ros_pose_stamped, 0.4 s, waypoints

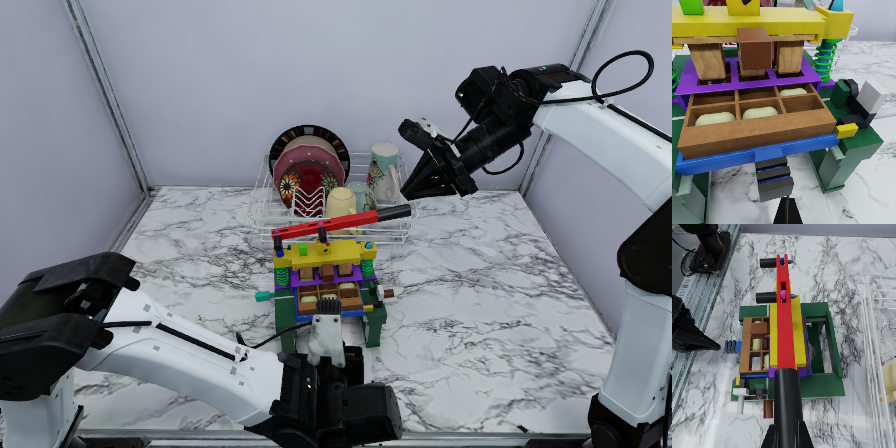R 313 -122 304, -10 78 -62, 99 10 -4, 9. L 158 1 116, 93 -14 -33, -12 -99 9, 0. Camera -186 11 652, 77 -1 -64, 0 -100 2
right_pose: {position: {x: 0.3125, y: -0.1217, z: 0.3038}, orientation: {x: -0.611, y: -0.662, z: -0.279, w: 0.332}}
right_gripper: {position: 0.0092}
left_pose: {position: {x: 0.1577, y: 0.0014, z: 0.1157}, orientation: {x: 0.815, y: -0.023, z: 0.574, w: 0.071}}
left_gripper: {position: 0.0000}

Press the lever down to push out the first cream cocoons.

right_pose: {position: {x: 0.3133, y: -0.1113, z: 0.2953}, orientation: {x: -0.607, y: -0.672, z: -0.279, w: 0.321}}
left_pose: {position: {x: 0.1577, y: 0.0014, z: 0.1156}, orientation: {x: 0.816, y: -0.026, z: 0.573, w: 0.072}}
